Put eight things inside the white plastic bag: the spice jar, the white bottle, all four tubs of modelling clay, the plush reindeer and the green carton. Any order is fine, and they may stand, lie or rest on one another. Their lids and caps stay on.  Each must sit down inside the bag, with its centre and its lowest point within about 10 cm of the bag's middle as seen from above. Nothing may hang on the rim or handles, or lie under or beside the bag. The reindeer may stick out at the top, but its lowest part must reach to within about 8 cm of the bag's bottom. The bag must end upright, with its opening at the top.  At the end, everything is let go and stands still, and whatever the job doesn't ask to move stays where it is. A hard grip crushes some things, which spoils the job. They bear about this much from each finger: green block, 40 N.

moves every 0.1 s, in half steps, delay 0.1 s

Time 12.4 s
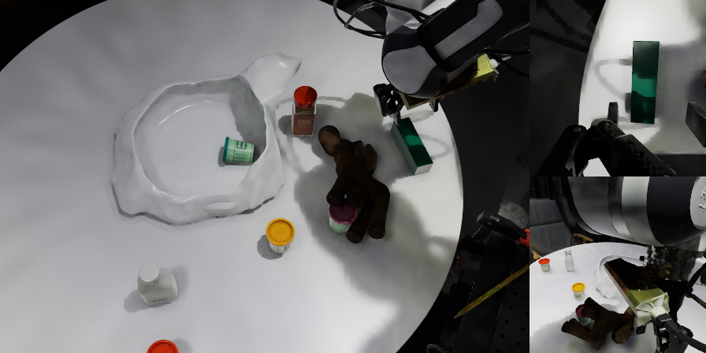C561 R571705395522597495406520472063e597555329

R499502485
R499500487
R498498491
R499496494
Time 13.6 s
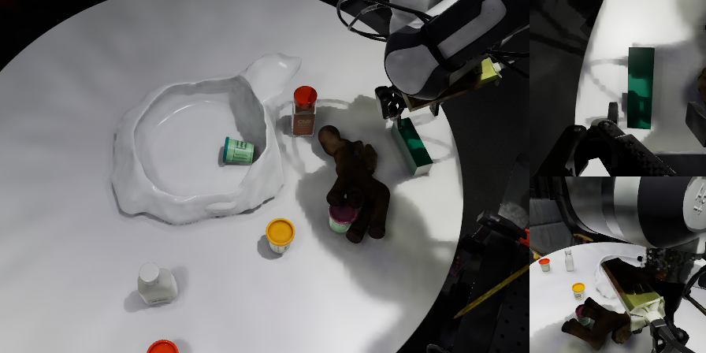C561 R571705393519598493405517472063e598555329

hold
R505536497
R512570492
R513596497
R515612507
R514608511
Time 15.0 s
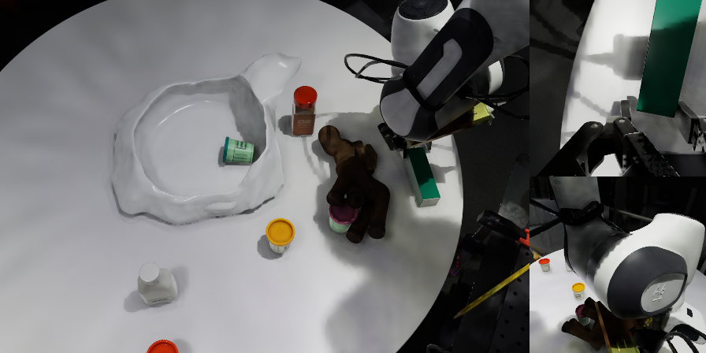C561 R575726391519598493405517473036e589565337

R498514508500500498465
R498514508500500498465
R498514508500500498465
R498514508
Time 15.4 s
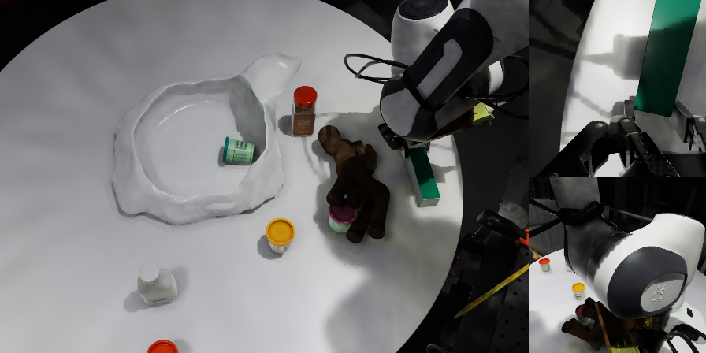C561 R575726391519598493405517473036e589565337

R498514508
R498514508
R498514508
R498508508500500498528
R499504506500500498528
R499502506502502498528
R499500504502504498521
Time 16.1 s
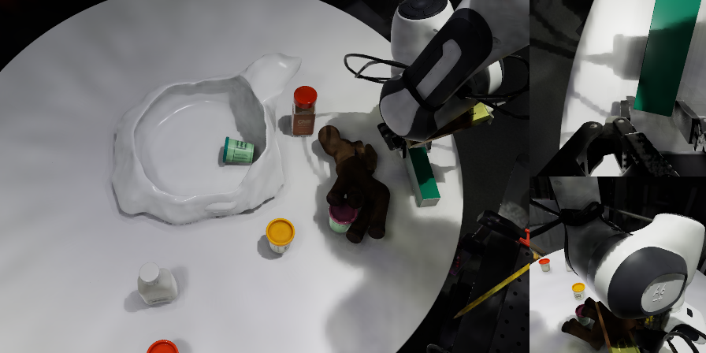C561 R575726391519598493405517473052e589566337

R502498490504510499512
R503498478506514499500
R507498457508522500500
R512498437510528500500
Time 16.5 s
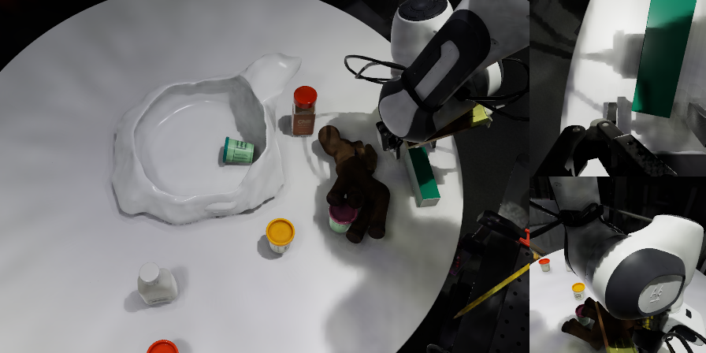C561 R575727389519598493404517478064e588566337

R514496427508524500500
R515490421506518499500
R514484436506512499500
R512482447504508501500
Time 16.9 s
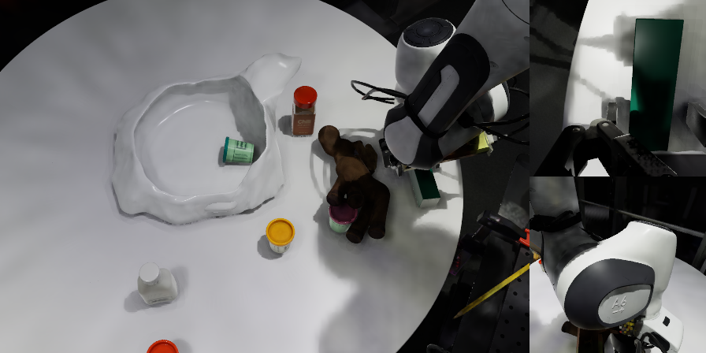C561 R576730380519598494403518486064e586565334

R509480467504506501460
R506482481502504502460
R505482489502504502460
R504482491502504502460
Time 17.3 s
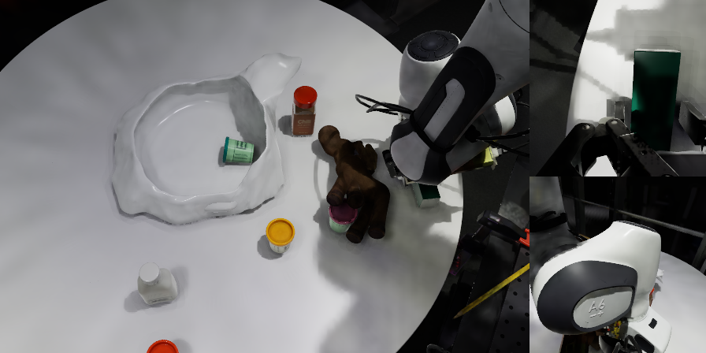C561 R577730376519598495402518487043e586564332

R504482493502504502460
R504484491502504500463
R504484493502504500464
R501488494502502500464
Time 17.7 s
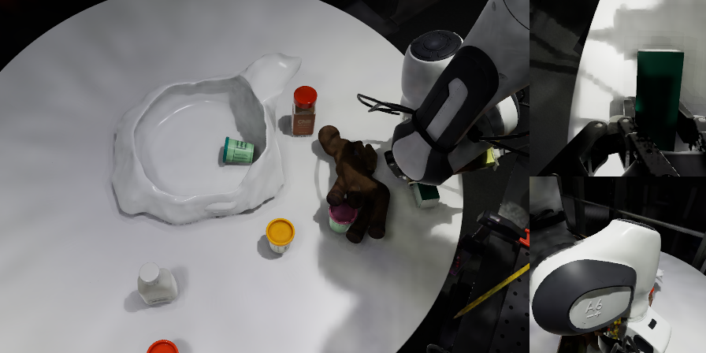C561 R577729376518598495402518489037e587563332

R498490498
R500496500
hold
hold
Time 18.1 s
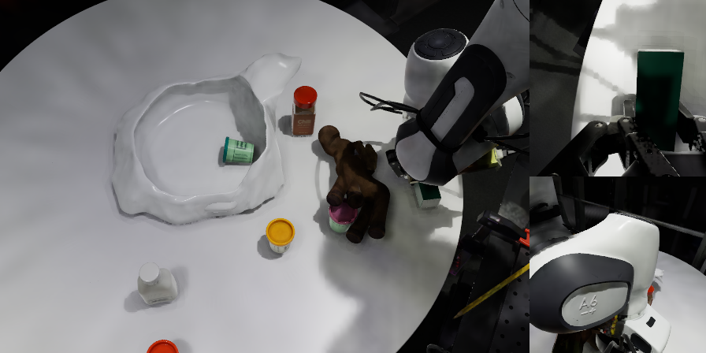C561 R577727375518598495402517489036e588562331

hold
hold
hold
hold
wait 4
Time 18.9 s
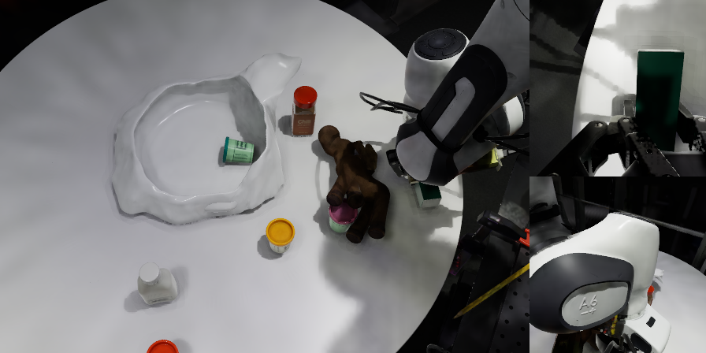C561 R577727375518598495402517489036e588562331

hold
hold
hold
hold
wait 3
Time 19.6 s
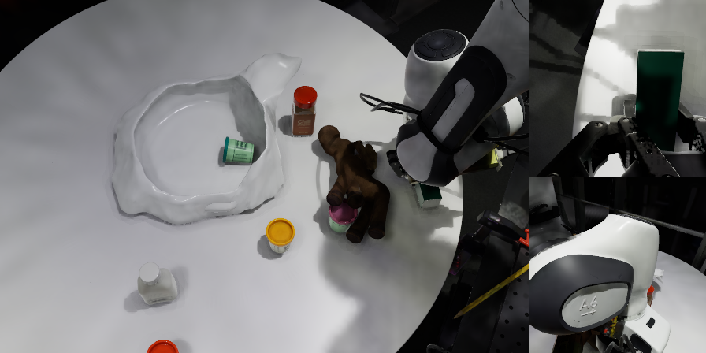C561 R577727375518598495402518489036e587562331

hold
hold
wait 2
R487470503
R476440509
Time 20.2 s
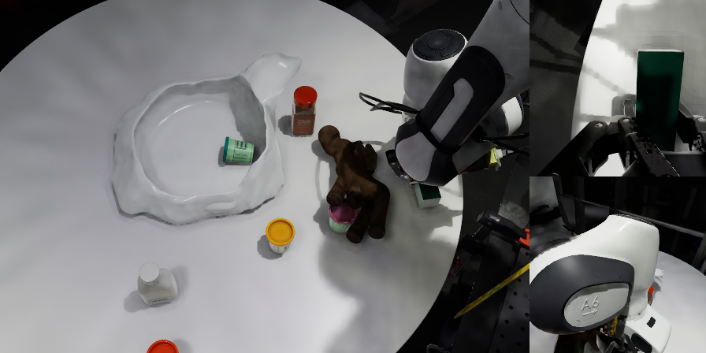C561 R577727376518598496402518489036e588562330

R450396514498492500490
R428358513496486501490
R401338513493470503490
R385334512493456503490
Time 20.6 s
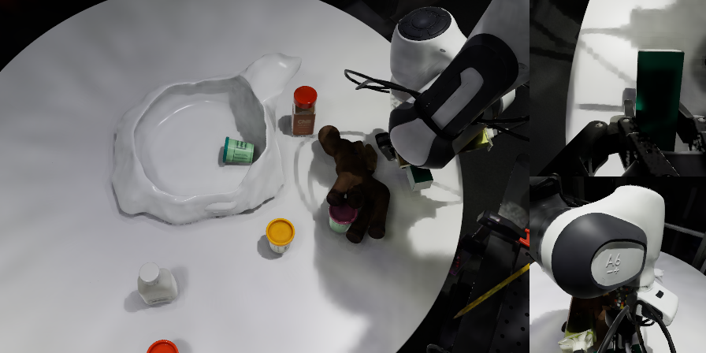C561 R567714382519598499404519482036e592557325

R369352516494448501490
R360372522494440499490
R349396526495436497490
R342412529493434496490
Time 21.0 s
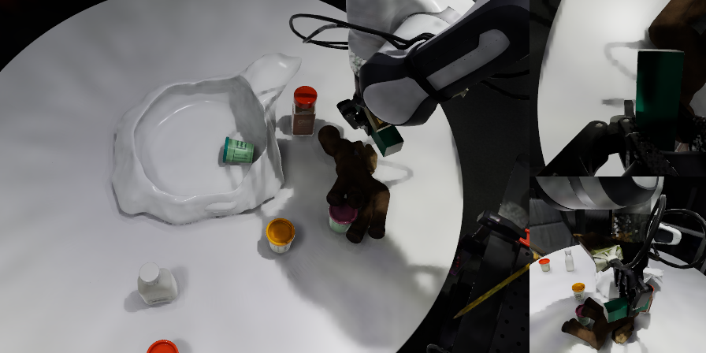C561 R546693386517598505412517456036e597552319

R334432529493434494490
R326448536495434493490
R320468538495434493490
R315482539495432493490
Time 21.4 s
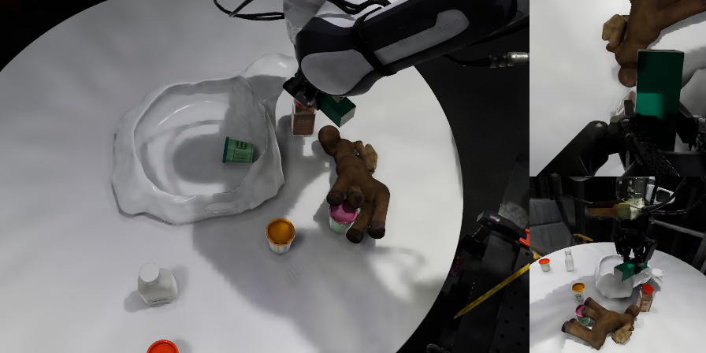C561 R520682391514598510430517431036e590556320

R311500542493432492490
R310514546493434492490
R311538549493434492490
R313558551493434494490
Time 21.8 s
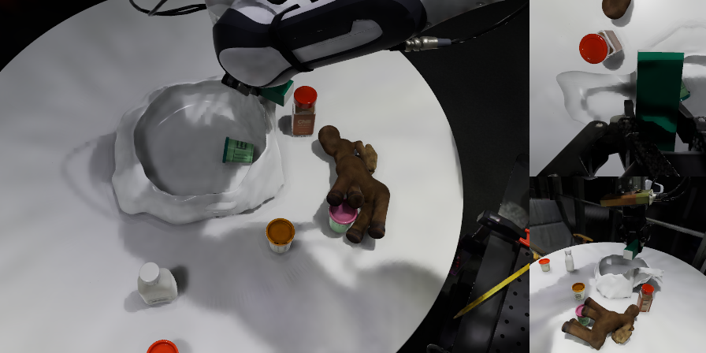C561 R493681397512598516457520412036e577570324

R339600553493444494490
R363632556493454496490
R414654549493470496490
R452658541492482498490
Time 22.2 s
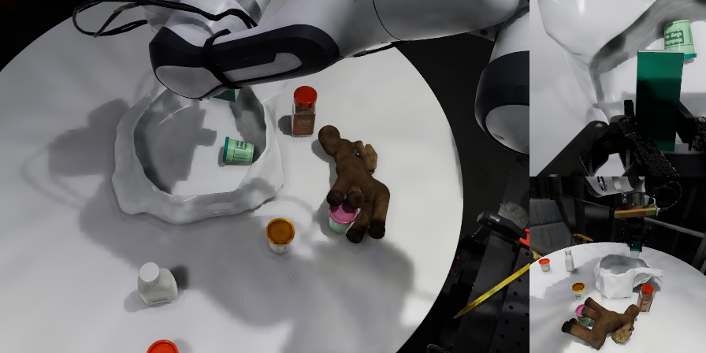C561 R474697404510598519479521404036e565591331

R477642530492490500490
R484620525491492502490
R482594518493494505490
R481578514492494507490
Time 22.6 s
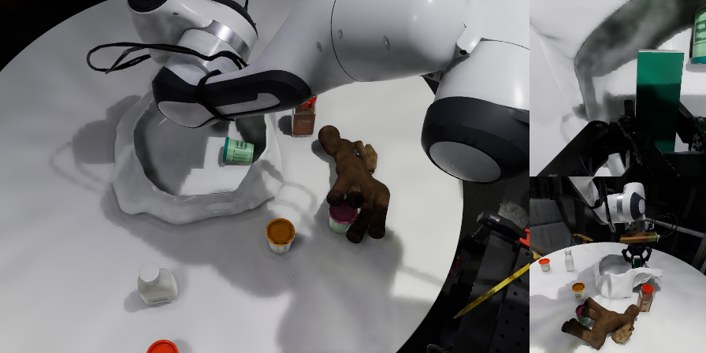C561 R475718409513597519482521404036e561609336

R481552504494494507490
R484532497492494508490
R490514492492496507490
R494504489492496507490
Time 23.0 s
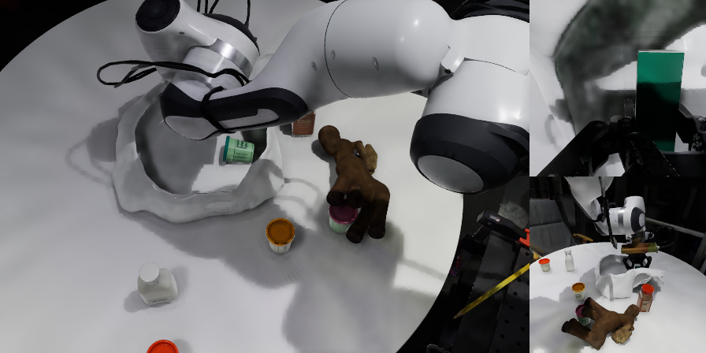C561 R476725410513597519483521404036e560615337

R494500489492496507490
R495500487492496507490
R497498487491496504490
R497496485491496504490
